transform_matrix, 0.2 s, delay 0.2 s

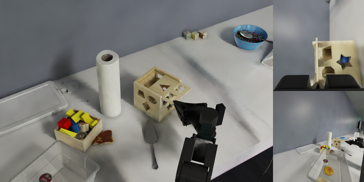R 447 -305 129, 98 -21 -2, -2 2 -100, 3. Camera -302 309 1067, 64 -38 -67, -51 -86 0
matrix: -0.213 -0.016 0.977 0.447 -0.977 0.021 -0.212 -0.305 -0.017 -1.000 -0.020 0.129; gripper: 0.003

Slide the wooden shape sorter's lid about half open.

matrix: -0.224 -0.018 0.975 0.425 -0.975 0.021 -0.223 -0.311 -0.017 -1.000 -0.022 0.130; gripper: 0.000
